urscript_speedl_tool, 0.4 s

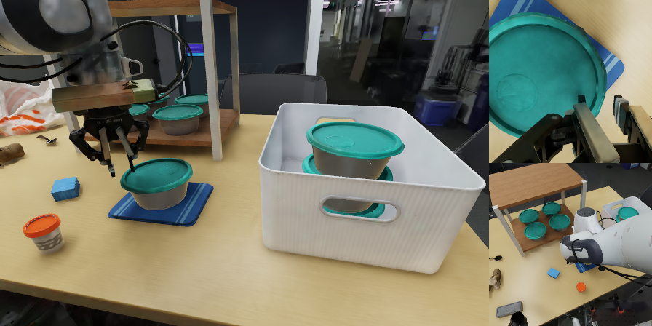R -254 245 467, 1 100 1, -90 1 -44, 33. Camera 338, -1 46 89, 100 2 0

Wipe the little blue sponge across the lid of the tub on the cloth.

speedl(in_tool([-0.160, 0.185, 0.008, 0.00, 0.00, 0.01]), a=5)
rq_move(54)
